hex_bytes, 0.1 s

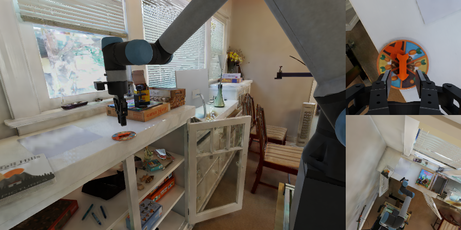R -212 201 640, 0 100 0, -50 0 86, 34. Camera 270, -1 28 96, 100 4 0

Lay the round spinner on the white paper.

8028008467FA7FF8149A6
